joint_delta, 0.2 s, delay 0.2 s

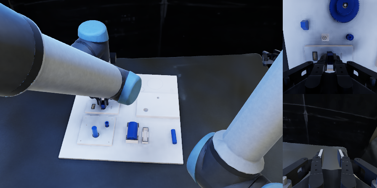R joints -239 -70 140 -209 -43 -39, 512 -493 172, 89 -6 -45, -2 -99 10, 30. L joints -214 -75 124 -139 -90 -25, 463 95 46, 0 0 -100, -16 -99 0, 11. Camera -101 42 717, 65 -9 -75, -12 -99 2

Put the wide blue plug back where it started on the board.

R500500500500500500501 L500470488539500500489
